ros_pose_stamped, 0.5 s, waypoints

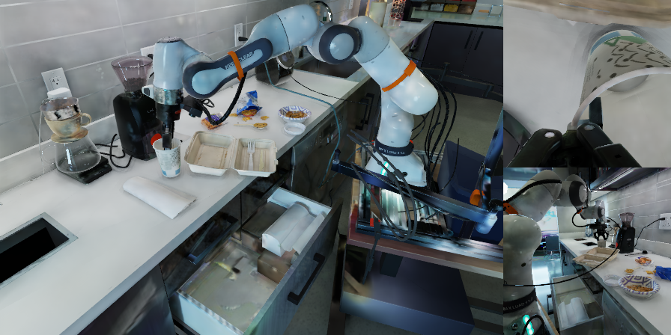R 715 364 98, 13 8 -99, -45 89 2, 50. Camera 173 1139 630, 26 -79 -56, -95 -31 0
pose: {position: {x: 0.7153, y: 0.3641, z: 0.0978}, orientation: {x: -0.228, y: 0.971, z: 0.026, w: 0.073}}
gripper: {position: 0.0499}

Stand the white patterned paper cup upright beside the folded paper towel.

pose: {position: {x: 0.7138, y: 0.3627, z: 0.1192}, orientation: {x: -0.228, y: 0.971, z: 0.025, w: 0.070}}
gripper: {position: 0.0498}
